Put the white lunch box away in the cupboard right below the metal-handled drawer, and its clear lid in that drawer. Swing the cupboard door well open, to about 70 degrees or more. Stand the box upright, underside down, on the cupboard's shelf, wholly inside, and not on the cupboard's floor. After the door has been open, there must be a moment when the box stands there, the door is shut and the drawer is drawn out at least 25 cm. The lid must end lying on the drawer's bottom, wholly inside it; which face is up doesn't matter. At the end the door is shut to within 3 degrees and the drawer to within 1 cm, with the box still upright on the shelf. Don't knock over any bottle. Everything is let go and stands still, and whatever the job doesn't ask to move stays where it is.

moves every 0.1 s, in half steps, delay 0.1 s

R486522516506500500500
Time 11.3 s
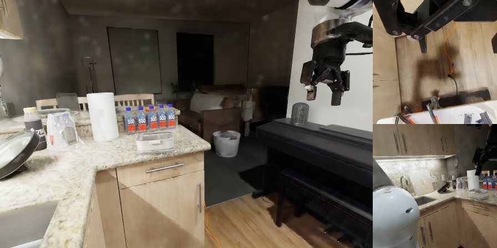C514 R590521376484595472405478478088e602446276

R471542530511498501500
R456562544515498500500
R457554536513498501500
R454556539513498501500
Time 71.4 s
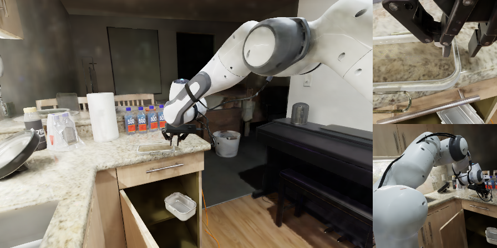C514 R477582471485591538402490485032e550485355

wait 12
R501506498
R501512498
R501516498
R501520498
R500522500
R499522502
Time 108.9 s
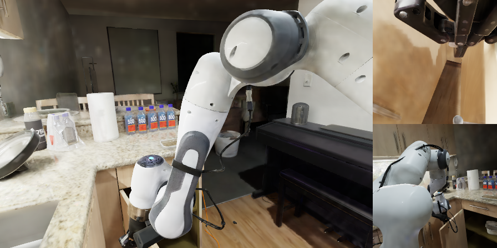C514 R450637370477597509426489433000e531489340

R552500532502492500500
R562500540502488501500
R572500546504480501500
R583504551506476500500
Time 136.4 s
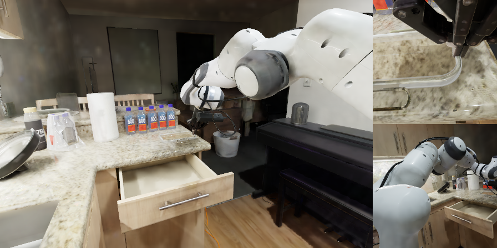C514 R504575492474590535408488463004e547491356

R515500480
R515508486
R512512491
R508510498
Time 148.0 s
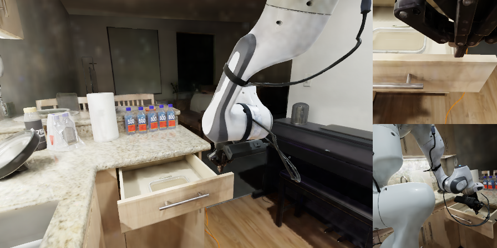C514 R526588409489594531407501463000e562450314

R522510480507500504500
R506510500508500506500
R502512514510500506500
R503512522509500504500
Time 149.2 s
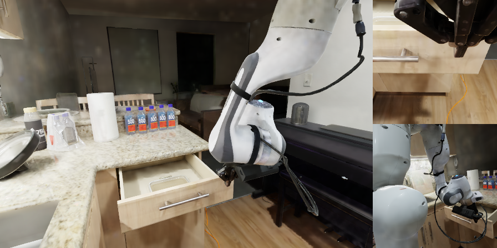C514 R531599403485592536407500462000e567453327

R497570521505504503500
R491560523505506505500
R486550526506506507500
R485542529506506507500
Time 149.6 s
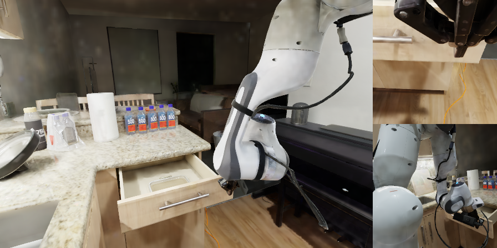C514 R533608403486592537408502461000e566458337

R487536528506506507500e485540545
R488532528505508505500e483536539
R490530527505508505500
R490528525505506503500
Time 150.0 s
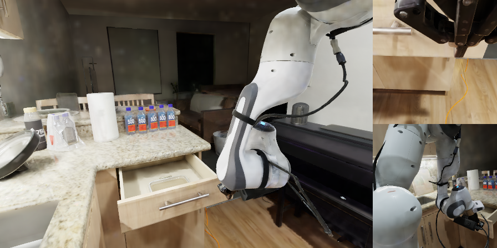C514 R532612403485591538408501461000e566462342

R490528525505506505500
R490522525505506505500
R492516525505506505500e487524522
R492512525505506503500
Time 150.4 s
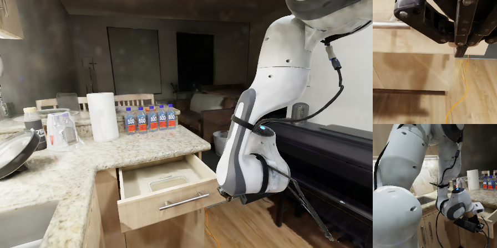C514 R532615403485591538408501461000e565464344

R494508526505506503500
R494508524505506503500
R491506523503506503500
R495508520502506501500
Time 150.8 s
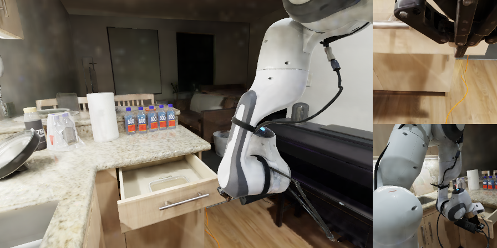C514 R532615404484591539408500462000e564465345

R495508514
R498506507
hold
hold
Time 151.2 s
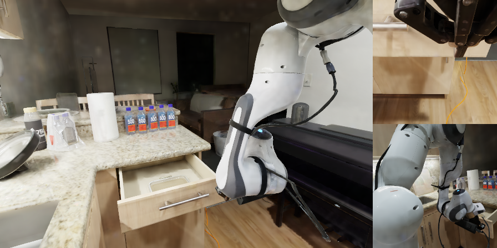C514 R531616406485590540407500464000e563467346

R504496499
R502496500
R502496500
R502496500
R501496498
R501496498
R500496498
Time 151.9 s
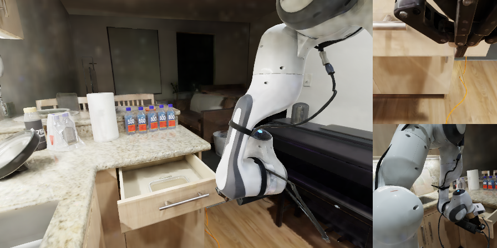C514 R531617406485590540407500464000e562467346

R500496498
R500496498
R500496498
R500496498
R500496498
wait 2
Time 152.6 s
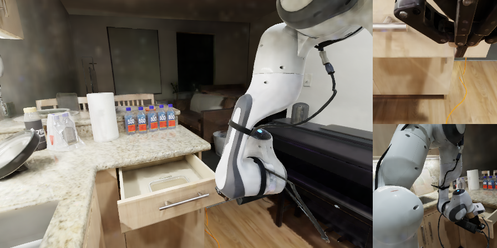C514 R531616407485590541406500465000e562467346

R503500495
R503502495
R503502495
R503500497
R501500498
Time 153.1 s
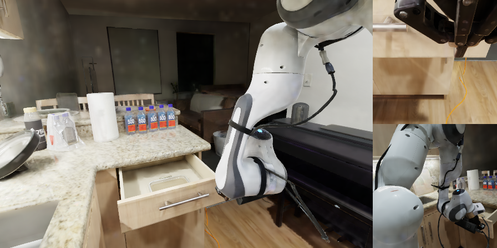C514 R531616406485590541407500465000e562467346

hold
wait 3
R491502523502500501500
R484502543505500503500
R476504566507500504500
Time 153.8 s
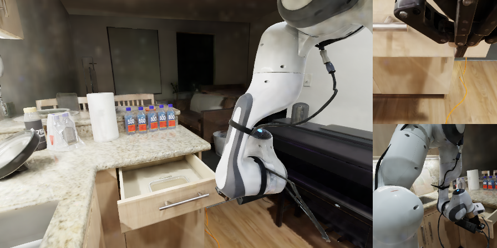C514 R531616407485590541407500464000e562467346

R471510582509500504500
R468518595511500503500
R467526603514500505500
R469530597514500505500
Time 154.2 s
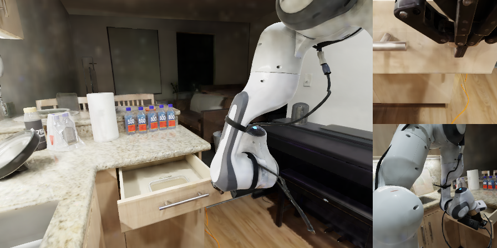C514 R527614415483588544407500464000e562468347

R462530611516500506500
R460528620518500506500
R459528624520498507500e472578551
R456528629522498507500
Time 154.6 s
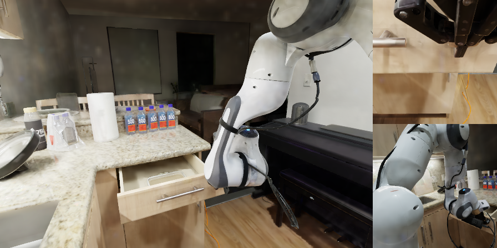C514 R523615425481586547407499464000e561473351

R456530629522500507500
R455530625523504509500
R452528626523504509500
R452528626523504511500
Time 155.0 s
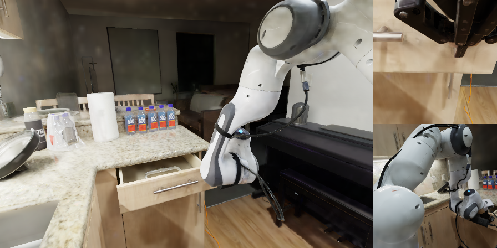C514 R519616439479582553407501463000e558480355

R453528623523502511500
R451530624523502511500
R451530624523502511500
R457530614523502511500
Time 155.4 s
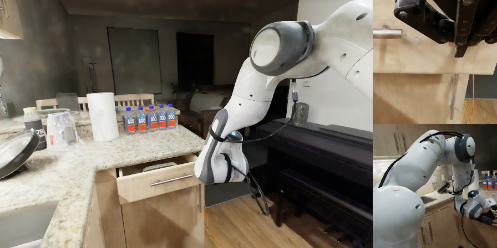C514 R513617453477578559407501463000e556487359

R461530605521502509500
R463530596518502508500
R466528587516502506500
R470528578514502505500
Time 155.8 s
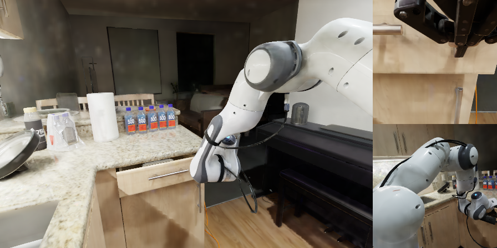C514 R509617464475573564407500463000e555496363

R474528569512500505500
R480528552509500504500
R482528544507500504500
R483528539507500502500
